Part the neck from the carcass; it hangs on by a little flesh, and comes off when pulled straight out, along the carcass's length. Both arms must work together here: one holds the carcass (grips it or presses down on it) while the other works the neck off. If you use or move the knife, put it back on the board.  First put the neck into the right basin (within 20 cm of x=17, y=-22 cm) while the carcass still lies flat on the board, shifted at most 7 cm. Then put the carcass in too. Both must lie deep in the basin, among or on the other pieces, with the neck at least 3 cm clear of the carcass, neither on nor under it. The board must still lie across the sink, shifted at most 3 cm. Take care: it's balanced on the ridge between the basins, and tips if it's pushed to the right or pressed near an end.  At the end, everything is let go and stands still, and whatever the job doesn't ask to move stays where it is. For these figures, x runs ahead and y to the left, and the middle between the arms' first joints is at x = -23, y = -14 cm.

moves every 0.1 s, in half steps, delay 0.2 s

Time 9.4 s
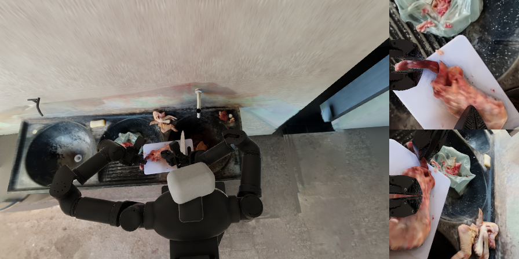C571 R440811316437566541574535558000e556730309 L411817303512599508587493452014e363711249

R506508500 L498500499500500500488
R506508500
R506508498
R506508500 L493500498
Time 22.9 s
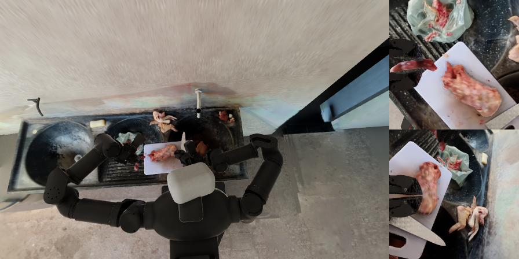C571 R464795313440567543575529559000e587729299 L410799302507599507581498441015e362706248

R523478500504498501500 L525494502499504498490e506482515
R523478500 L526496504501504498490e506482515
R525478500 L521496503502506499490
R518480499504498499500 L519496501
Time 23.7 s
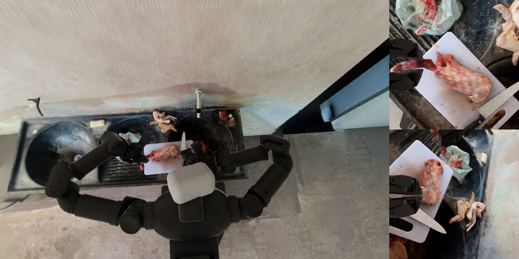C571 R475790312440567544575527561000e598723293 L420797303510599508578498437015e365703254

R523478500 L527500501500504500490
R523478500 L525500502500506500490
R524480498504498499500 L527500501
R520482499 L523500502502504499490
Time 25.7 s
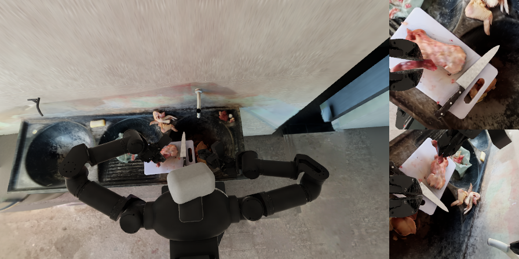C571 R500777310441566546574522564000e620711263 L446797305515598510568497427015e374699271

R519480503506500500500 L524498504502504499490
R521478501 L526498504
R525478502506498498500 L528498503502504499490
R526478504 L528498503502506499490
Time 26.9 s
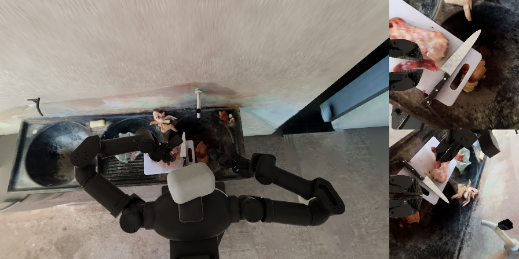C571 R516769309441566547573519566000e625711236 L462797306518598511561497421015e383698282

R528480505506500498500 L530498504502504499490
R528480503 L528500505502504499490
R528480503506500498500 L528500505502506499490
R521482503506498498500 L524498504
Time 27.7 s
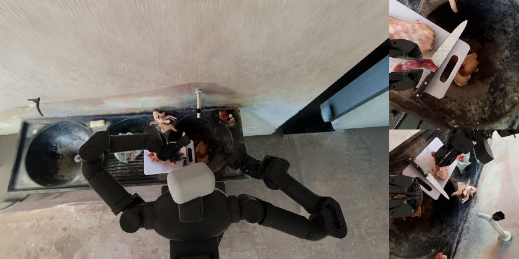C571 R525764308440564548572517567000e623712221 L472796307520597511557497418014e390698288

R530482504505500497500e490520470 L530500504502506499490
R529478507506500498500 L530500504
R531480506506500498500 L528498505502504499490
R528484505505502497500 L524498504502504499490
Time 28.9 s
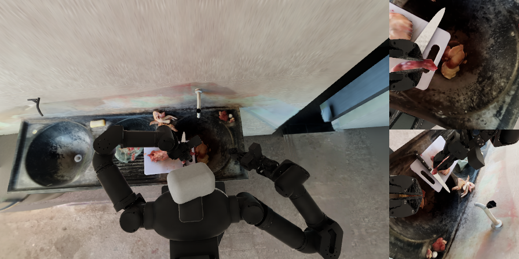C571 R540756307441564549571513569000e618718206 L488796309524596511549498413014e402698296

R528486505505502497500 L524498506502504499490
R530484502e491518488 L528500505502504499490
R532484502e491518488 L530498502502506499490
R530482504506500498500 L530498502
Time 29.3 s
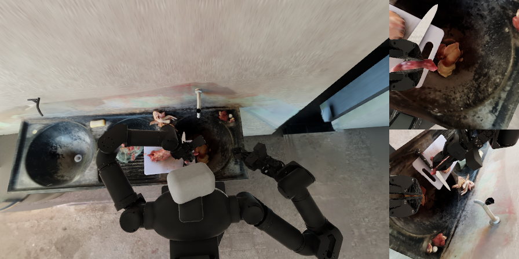C571 R545754307441564550571512569000e616719203 L492796309525596512547498412014e406698297

R528484505 L526498504501504498490
R526486504 L523498502501504498490
R523488502 L521500503
R523490502503500497500 L521498503502504499490
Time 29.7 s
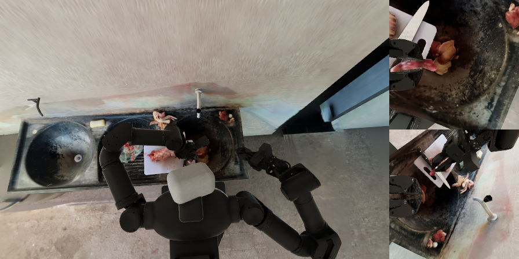C571 R550751307441563550571511570000e615722201 L498796309526596511545498410014e411698299

R521490503 L518498504
R518492504 L513498503
R515492502 L511500503
R515494502 L513500501502502499490
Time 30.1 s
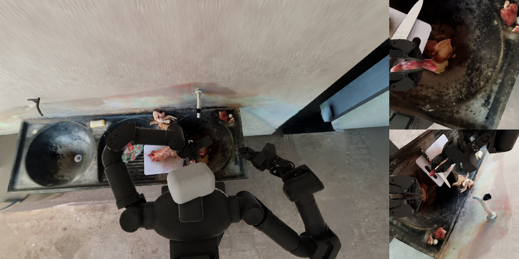C571 R553750306441563551571510570000e614722200 L501796310527596512543499410014e413698300

R515492502 L515498500
R515494502503502497500 L513498503
R513494503 L511498503502502499490
R511494501 L511500501
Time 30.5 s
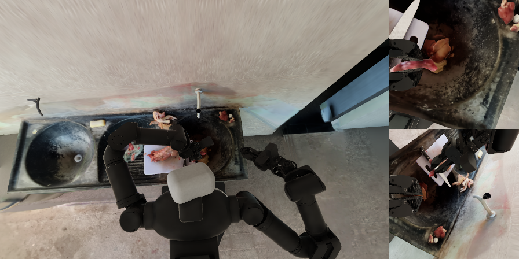C571 R555749306441563551571509570000e614723200 L503796310527596512542499409014e415698300

R511494501 L511500501
R513494503 L509498502499502498490
R511494503 L509498502
R509496502 L507498504
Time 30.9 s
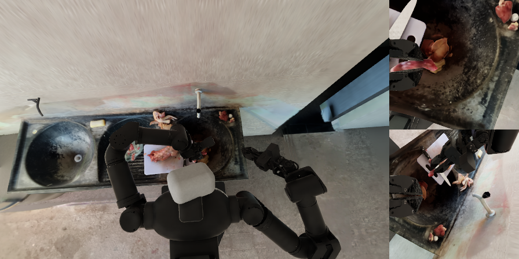C571 R556748306441563551571509570000e613723199 L505796310528595512541499409014e416698301

R509496502 L507500502
R511496501 L506500500
R511496501503500497500 L506500500502502499490
R511496501 L507498502e502514501
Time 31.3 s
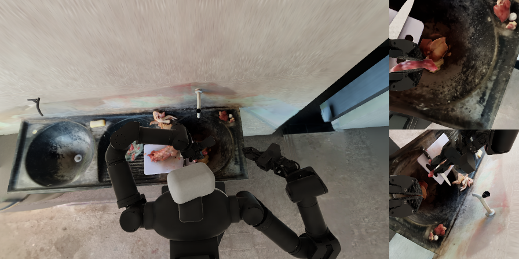C571 R557748306441563551571509570000e613723199 L506796310528595511541499409014e417699301

R507494502 L507498502e503514503
R507494502 L507498502
R509494502 L505498505
R509496502 L507498502
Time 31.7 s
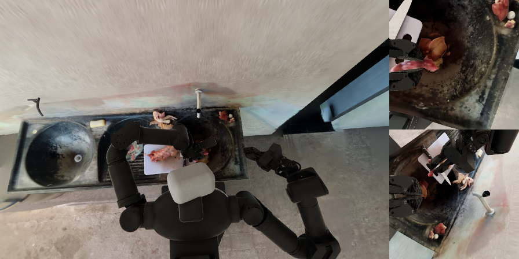C571 R558747306441563552571508570000e613723198 L507796310528595512540499409014e417700301

R509496502 L506500500500502500490
R507496502 L504500501
R507496502
R505496503
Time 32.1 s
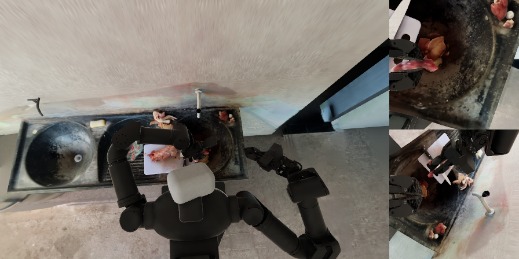C571 R559747306441562552571508570000e613723198 L508796310529595511540499408014e418700302

R505498503
R504498501
hold
hold
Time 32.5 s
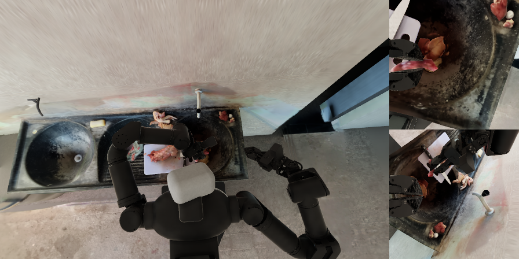C571 R559747306442563552571507570000e613723198 L508796311529595512540499408014e418700302

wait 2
L504504501e502506501
L514514505501504498490e507522504
L525532508503508495490e512546505
L535548507503508495490e516570506
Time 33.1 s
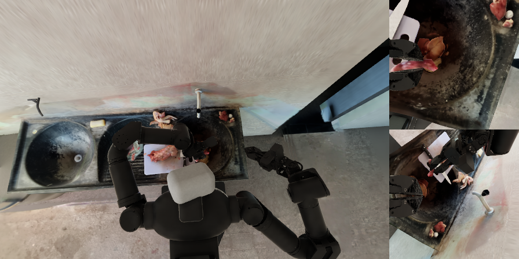C571 R559746306442563552571507570000e613723198 L509797311529595512539500408014e419704302

L541564508500508494490e523590502
L546576509500506494490e526604495
L541586508500504494490e527614487
L539596498e529618476
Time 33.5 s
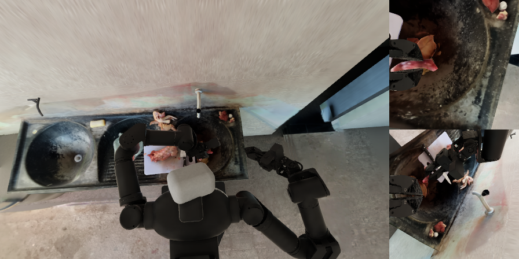C571 R559746306442563552571507570000e613723198 L515807315533593513533502406014e422716302

L527602493496498499490e530618465
L519606485494494502490e530612457
L509604479495492503490e526600452
L499598473493492506490e524586450
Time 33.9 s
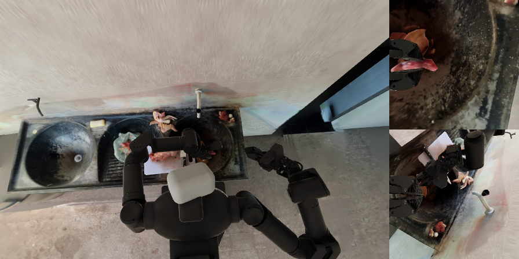C571 R559746306442563552571507570000e613723198 L522829316534593514533502406014e428740296

L494584470491492506490e521570453
L493564473493494504490e515552463
L496538478494496502490e506530476
L499514490e504512491
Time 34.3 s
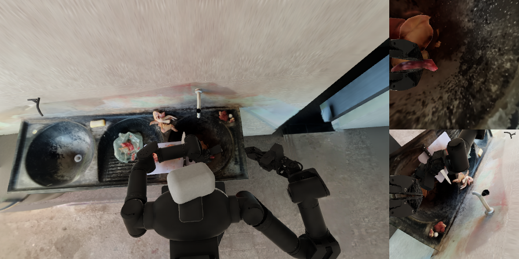C571 R559746306442563552571507570000e613723198 L520846312529595512537501407013e433754288

hold
hold
hold
hold
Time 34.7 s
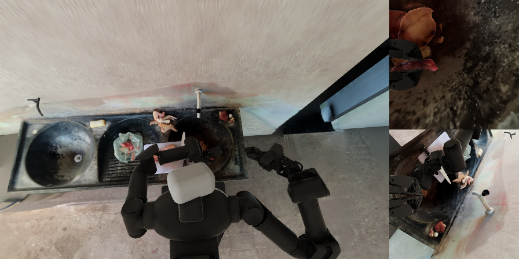C571 R559746306442563552571507570000e613723198 L520847311529595511538499408013e433757286

L502510499
L502520499
L501524498
L501522498
L502516499
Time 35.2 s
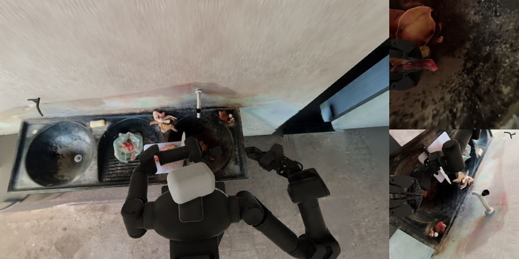C571 R559746306442563552571507570000e613723198 L521850311529595511538499408013e434757286

L499512498
L499508498501500502528
L499506496501500502528
L497504497500500500524
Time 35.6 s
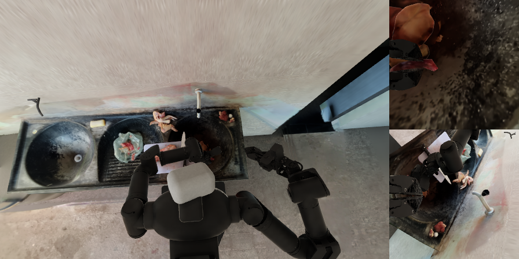C571 R559746306442563552571507570000e613723198 L521852311529595512538500408016e435758286

L498502499500500500510
L498502499
L498502499
hold
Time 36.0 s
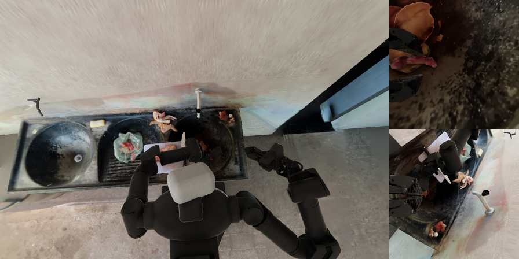C571 R559746306442563552571507570000e613723198 L521852311529595512538500408040e435758286

hold
L498470501
L498438501
L500402508501500498509
L497384511501500498509
L490376515501500498524e474448536
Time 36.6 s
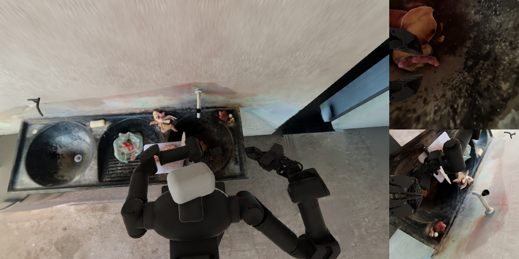C571 R559746306442563552571507570000e613723198 L520845310528595511538500407040e434756287

L486376516501500498520e470434543
L473382524504500501532
L474384517504500499523
L480402518503498497525e467424533
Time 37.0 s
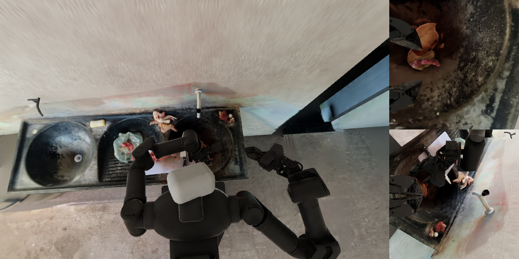C571 R559746306442563552571507570000e613723198 L517821311528595510538499407064e429747293

L483422515502498499516e469418533
L484460510502500501509
L494488508
hold
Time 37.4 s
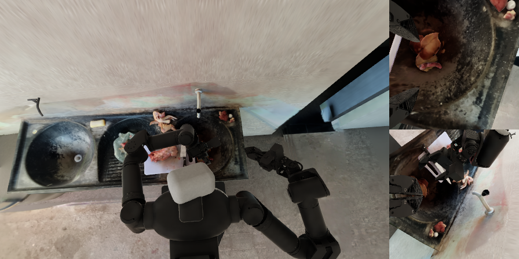C571 R559746306442563552571507570000e613723198 L513803313529595511538499408092e424735298

hold
hold
L493500504e496496501
L474504513503500503500e482488501
L447510525503500505500e463476500
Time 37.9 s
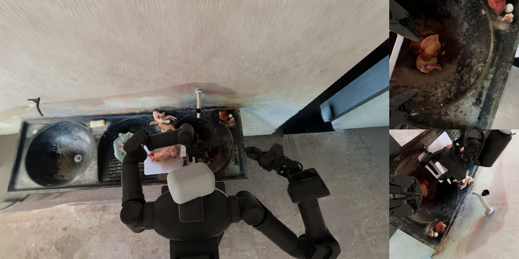C571 R559746306442563552571507570000e613723198 L513803313529595511538499407093e422733299

L419514532504502507500e441468497
L393512541506500509500e423458491
L373510538504500509500e412452482
L360506533503500510500e406446473
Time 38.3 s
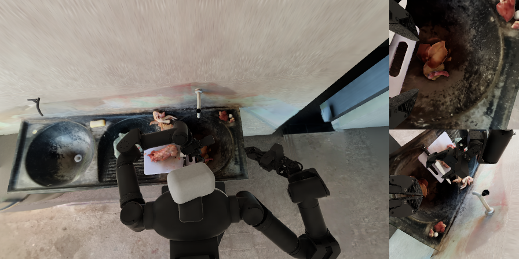C571 R559746306442563552571507570000e613723198 L501805317526596513537502407093e415729298

L353500524501500510500e403444464
L355494514499500511500e407444454
L358490503496498509500e411448445
L367488490495498505500e415454438
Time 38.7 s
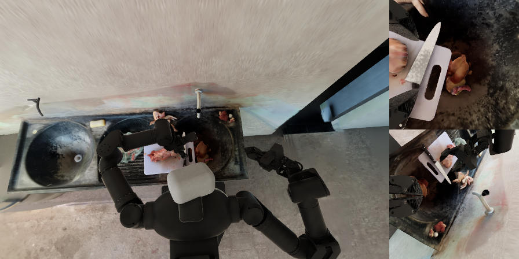C571 R559746306442563552571507570000e613723198 L474807323520597513536505407093e396719292

L383486479495498503500e425460435
L404486474494496502500e438468440
L425486474494496502500e453476448
L445488479e466484459
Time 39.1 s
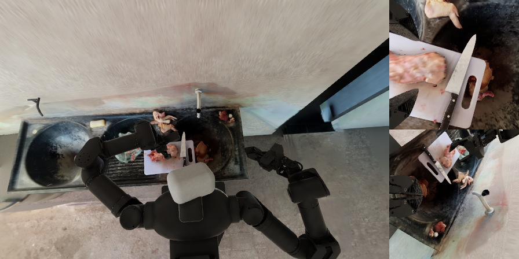C571 R559746306442563552571507570000e613723198 L447804319517598509537502407093e380710280

L470492487498500501500e481492474
L488496495e493496489
hold
hold
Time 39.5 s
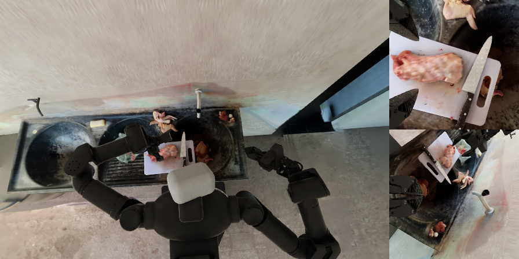C571 R559746306442563552571507570000e613723198 L440803316516598507538500407093e375707273

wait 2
L506508500
L514516498
L519522495
L520522497
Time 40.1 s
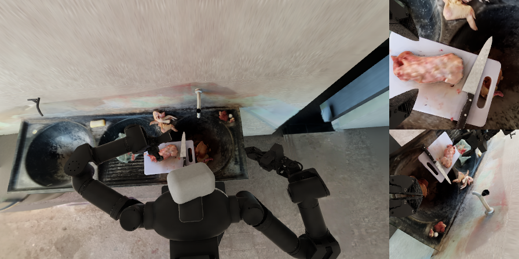C571 R559746306442563552571507570000e613723198 L441803317516598507538501407093e375708274

L518522497
L518522497e515498519
L512526497e512498513
L502528499
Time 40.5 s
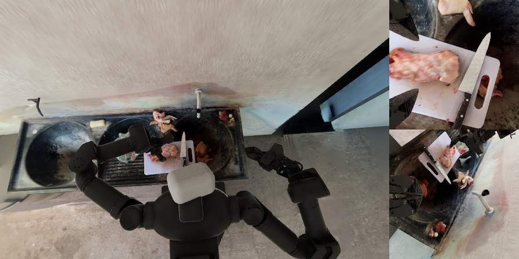C571 R559746306442563552571507570000e613723198 L444807316516598507538500407093e377710276

L498522501
L499522498
L502526499
L501530498
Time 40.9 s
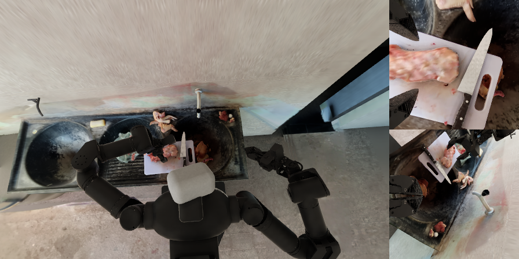C571 R559746306442563552571507570000e613723198 L445812316516598507538500407093e378711278

L501528498
L500520500498500501488
L500512500498500501488
L502506499500500500460
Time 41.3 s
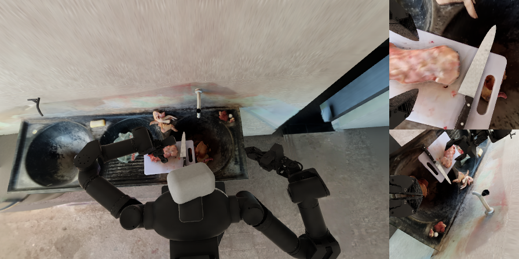C571 R559746306442563552571507570000e613723198 L445817316516598506538500407091e379712278

L502504499500502500460
L502502499500502500460
L500502500500500500460
L500502500500500500460
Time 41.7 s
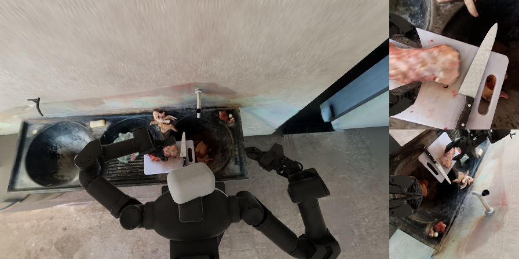C571 R559746306442563552571507570000e613723198 L445818316516598506537500407067e379713279

L500502500500500500460
L500500500
L500496500
L500488500
L500480500
L501448502
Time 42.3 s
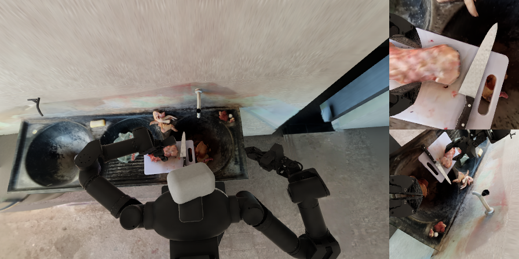C571 R559746306442563552571507570000e613723198 L445818316516599506537500407067e379712278

L502420506
L505404511
L503402510
L502436508
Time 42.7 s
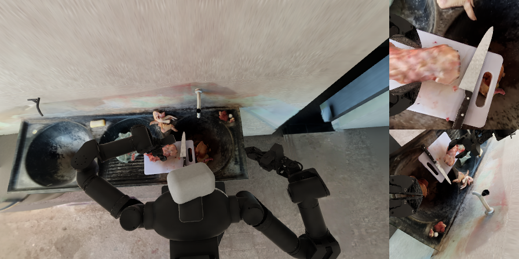C571 R559746306442563552571507570000e613723198 L445806315516599505537499407067e378708278

L503472510
L500496500
L500496500
hold
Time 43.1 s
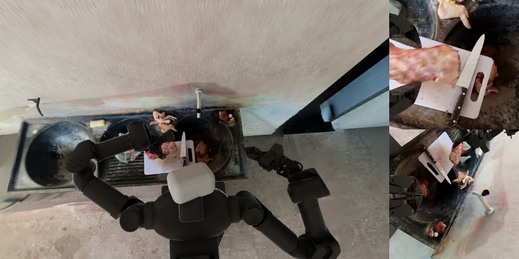C571 R559746306442563552571507570000e613723198 L445798316516599506537500407067e378703277

hold
L502496501
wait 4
L510500506e506500507
L538504519501504498490e524500527
L578508535505508495490e548500549
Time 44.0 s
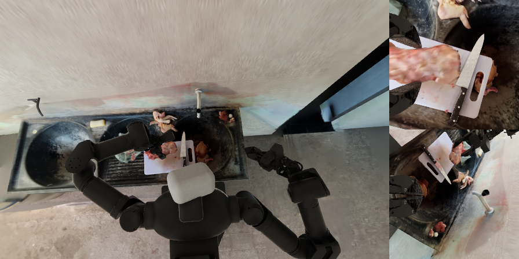C571 R559746306442563552571507570000e613723198 L445798316516598506537500407067e379703278

L618512545506512492490e574502569
L648514543506514490490e598504580
L674516539507516488490e616508579
L689516526507516488490e629512571
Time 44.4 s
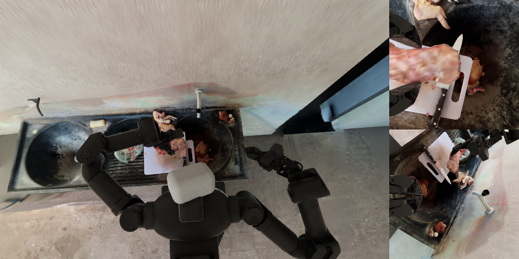C571 R559746306442563552571507570000e613723198 L463799324521597509532502405067e389703287

L693516511505514488490e636514559
L685512496505512486490e630516544
L664508487505510488490e613514528
L626506483504508491490e589512516
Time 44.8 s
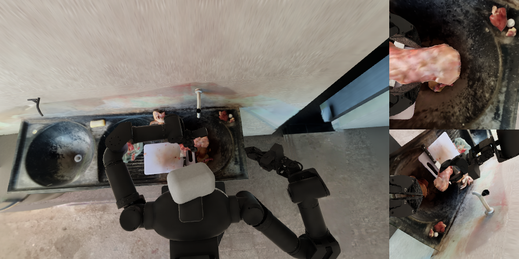C571 R559746306442563552571507570000e613723198 L500801329531594511523504403067e413705300

L579504485502506493490e555508506
L530504496e521504503
L504504501
hold
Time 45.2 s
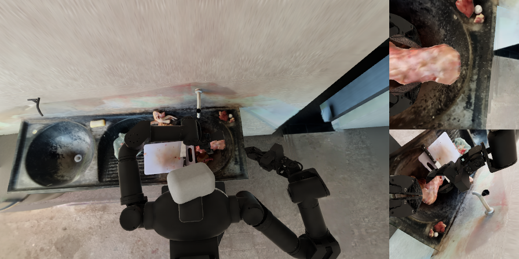C571 R559746306442563552571507570000e613723198 L523801326537592512518505402067e429707304

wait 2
L503504503e502506499
L509510512501500498490e502518499
L518518522502500493490e502532499
L525528533504498491490e503548497
